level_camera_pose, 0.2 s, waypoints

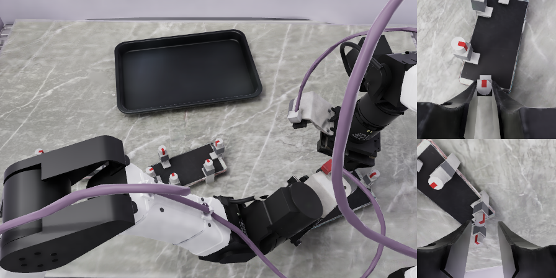R 260 620 387, -21 97 11, 20 -7 98, 37. L 181 666 304, 66 49 57, 59 12 -80, 16. Camera 711, 0 82 57, 100 0 0
R565655347479597511520493598037 L545666326566549557559512420016

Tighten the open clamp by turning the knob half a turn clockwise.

R566659345479597512521492597036 L545666326566549557560511420000
